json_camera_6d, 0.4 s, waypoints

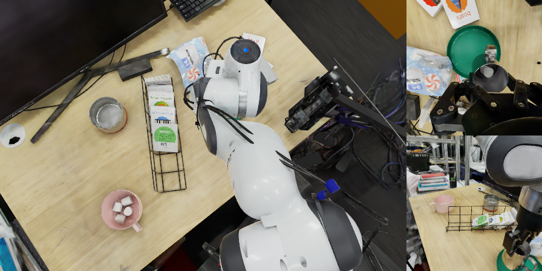R 95 -124 1084, 0 20 98, 52 84 -17, 71. Camera 1170, 1 -21 -98
{"arm": {"position": [0.095, -0.124, 1.084], "rotation": [0.853, -0.511, 0.107, 0.522, 0.836, -0.167], "gripper": 0.071}}

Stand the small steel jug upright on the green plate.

{"arm": {"position": [0.097, -0.157, 1.128], "rotation": [0.840, -0.531, 0.112, 0.543, 0.821, -0.177], "gripper": 0.030}}
